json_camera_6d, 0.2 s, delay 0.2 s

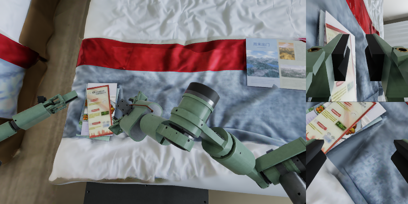R -93 26 614, -40 -10 91, 62 -76 19, 68. L -304 -23 724, 77 -50 41, 32 -25 -91, 17. Camera 734, -6 -28 -96
{"right": {"position": [-0.093, 0.026, 0.614], "rotation": [-0.672, -0.643, -0.369, 0.622, -0.760, 0.192], "gripper": 0.068}, "left": {"position": [-0.304, -0.023, 0.724], "rotation": [-0.557, -0.830, 0.033, 0.323, -0.252, -0.912], "gripper": 0.017}}

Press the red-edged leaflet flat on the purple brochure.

{"right": {"position": [-0.084, 0.024, 0.609], "rotation": [-0.668, -0.648, -0.366, 0.628, -0.755, 0.189], "gripper": 0.075}, "left": {"position": [-0.306, -0.023, 0.725], "rotation": [-0.556, -0.831, 0.031, 0.322, -0.250, -0.913], "gripper": 0.018}}
